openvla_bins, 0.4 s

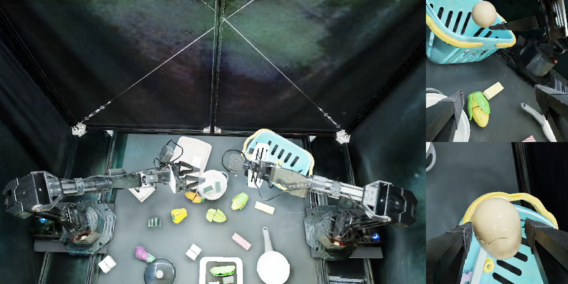R 129 65 1121, -28 -14 95, 21 -97 -9, 42. L -46 115 1078, 95 -8 29, 30 42 -86, 60. Camera 1237, 3 -44 -90

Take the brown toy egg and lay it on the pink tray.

105 127 122 150 120 100 136 146 107 130 111 132 121 255
